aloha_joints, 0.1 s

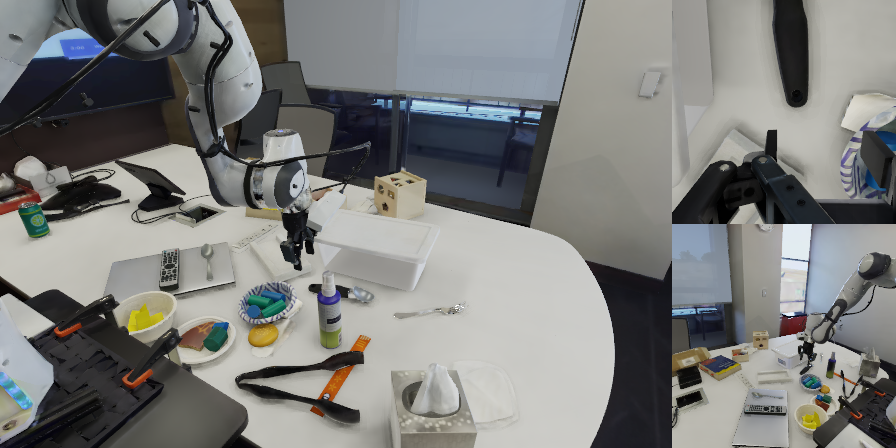R joints -32 46 19 -114 -38 163 -82, 603 -103 117, 14 -1 -99, -98 -12 -14, 62. Camera -55 -620 655, 75 47 -47, 52 -85 -3
[-0.562, 0.801, 0.328, -1.988, -0.660, 2.840, -1.423, 0.71]

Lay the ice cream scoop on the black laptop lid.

[-0.677, 0.883, 0.407, -1.904, -0.661, 2.823, -1.637, 0.70]
